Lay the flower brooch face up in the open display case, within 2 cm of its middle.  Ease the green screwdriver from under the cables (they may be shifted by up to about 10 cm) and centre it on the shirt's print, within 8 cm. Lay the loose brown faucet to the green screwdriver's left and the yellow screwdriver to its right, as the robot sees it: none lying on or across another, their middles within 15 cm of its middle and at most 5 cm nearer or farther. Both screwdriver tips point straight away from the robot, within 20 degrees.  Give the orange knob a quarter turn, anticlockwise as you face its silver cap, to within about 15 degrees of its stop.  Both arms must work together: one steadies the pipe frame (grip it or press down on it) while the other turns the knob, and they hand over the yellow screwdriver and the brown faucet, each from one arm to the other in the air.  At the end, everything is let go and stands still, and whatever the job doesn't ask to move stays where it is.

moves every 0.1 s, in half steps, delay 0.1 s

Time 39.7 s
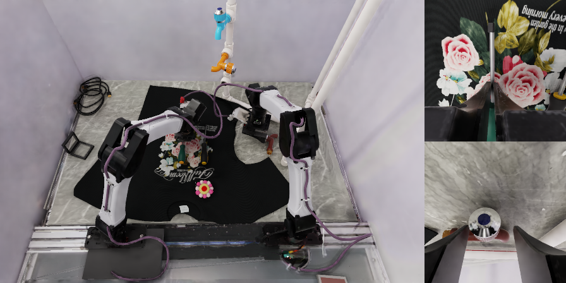C558 R567734403507600502526496596061 L482732395486587547599513506005

R504538485490500498460 L499528494497500499526
R504534485490500498460 L498528492496500500523
R504534485490500498464 L497526493
R504534485490500498464 L497526493
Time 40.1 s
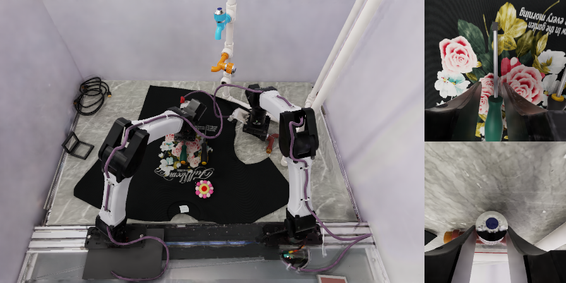C558 R567735403507600502526496596037 L482733396487587548599512506030

R504532485490500498464 L497524493
R504532485490500498490 L497520493
R504530485490500498490 L497510497
R504530485490500498490
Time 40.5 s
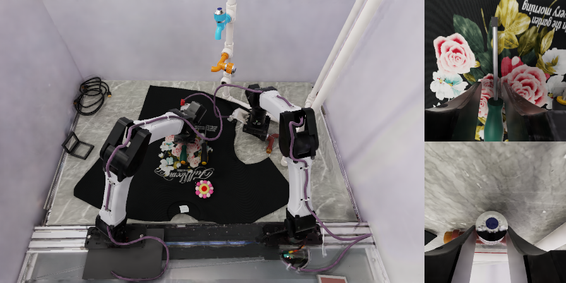C558 R567735403507600502526496596037 L482736395486588546599512505030

R504530485490500498490 L503468503505500497500
R504530485490500498490 L506440504507500497500
R504530485490500498490 L511410504510500493500
R502496495496500500490 L512366492512500492500
